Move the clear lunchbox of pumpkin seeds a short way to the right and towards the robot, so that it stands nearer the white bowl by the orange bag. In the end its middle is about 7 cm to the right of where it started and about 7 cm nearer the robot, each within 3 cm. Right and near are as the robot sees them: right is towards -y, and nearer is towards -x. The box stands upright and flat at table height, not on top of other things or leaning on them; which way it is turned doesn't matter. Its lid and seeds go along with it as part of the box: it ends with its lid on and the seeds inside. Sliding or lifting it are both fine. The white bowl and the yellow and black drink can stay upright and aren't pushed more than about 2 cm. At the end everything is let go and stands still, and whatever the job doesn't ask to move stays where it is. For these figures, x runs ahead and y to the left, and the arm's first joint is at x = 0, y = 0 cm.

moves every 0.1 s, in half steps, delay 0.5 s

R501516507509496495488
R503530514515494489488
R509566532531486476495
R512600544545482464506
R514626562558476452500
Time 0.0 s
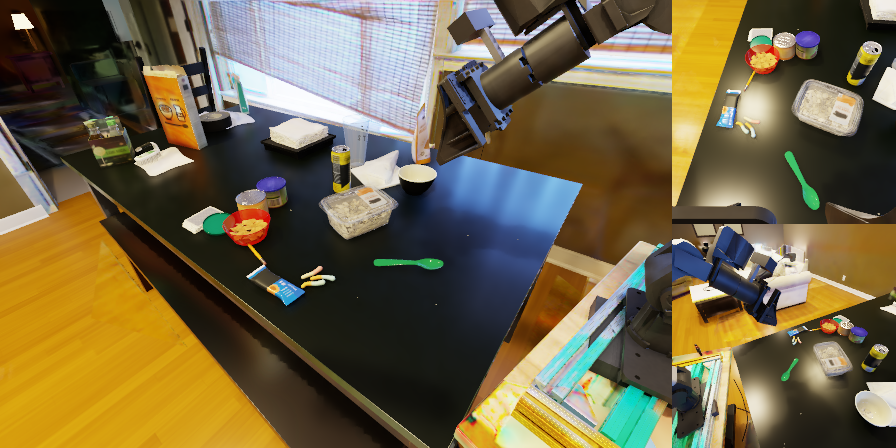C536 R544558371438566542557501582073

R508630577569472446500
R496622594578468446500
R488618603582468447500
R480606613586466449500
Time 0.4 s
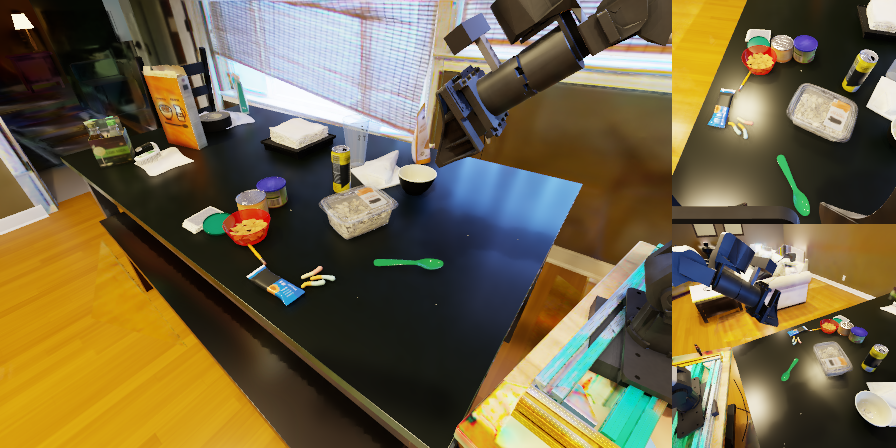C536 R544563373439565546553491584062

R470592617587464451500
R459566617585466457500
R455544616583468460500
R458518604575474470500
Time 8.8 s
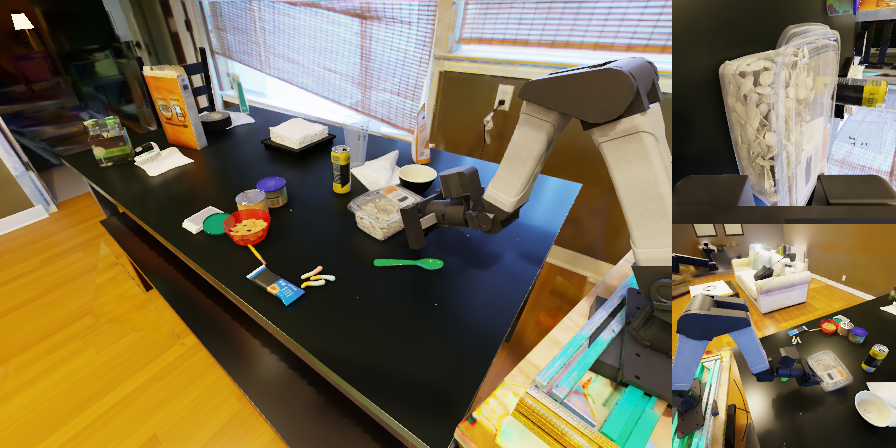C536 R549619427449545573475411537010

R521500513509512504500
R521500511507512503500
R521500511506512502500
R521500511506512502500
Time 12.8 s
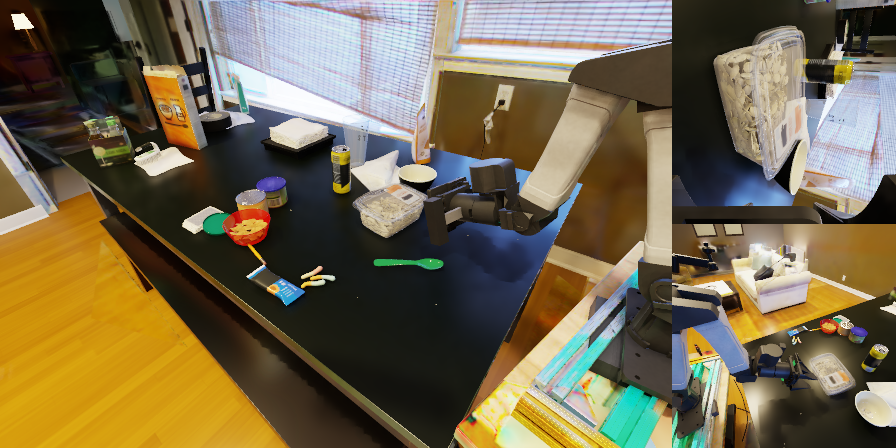C536 R559608418451539578479408532052

hold
hold
hold
hold
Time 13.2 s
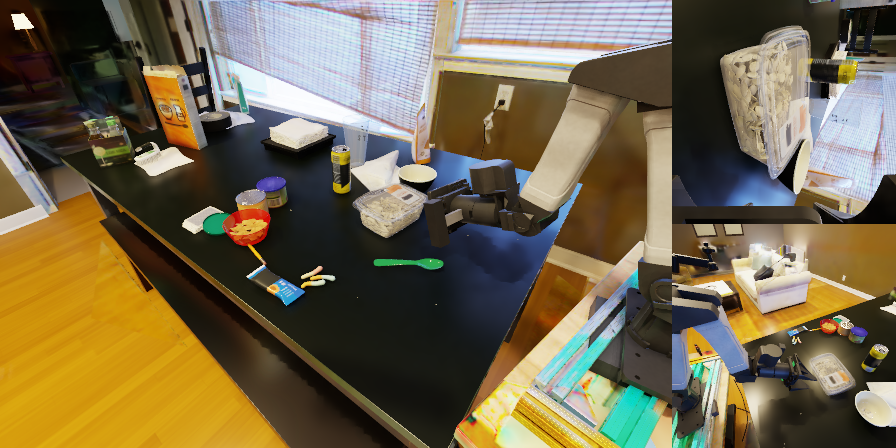C536 R560609418452540578478408533052

hold
hold
hold
hold
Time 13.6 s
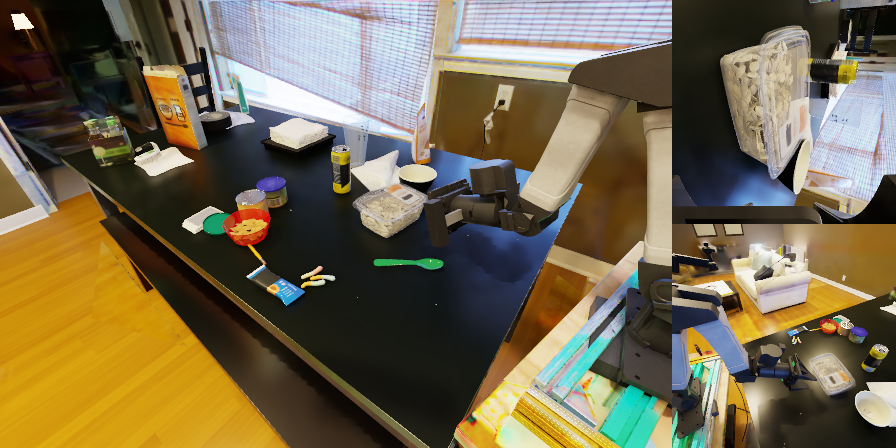C536 R560609418452540578478408533052

hold
hold
hold
hold
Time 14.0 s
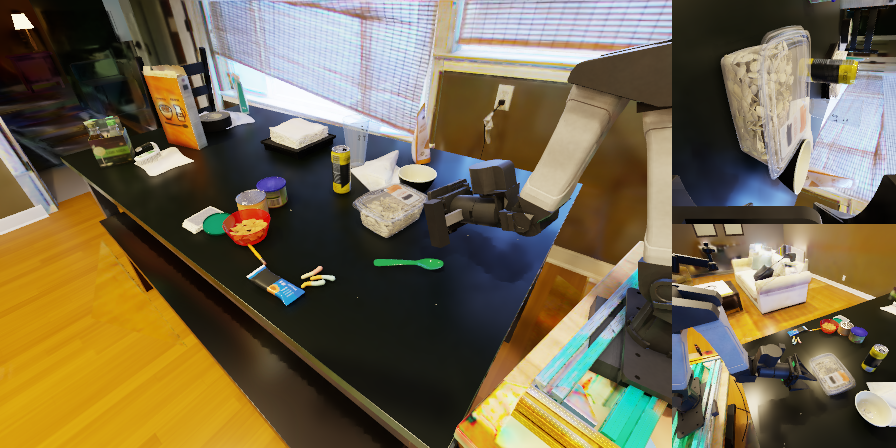C536 R560609418452540578478408533052

done
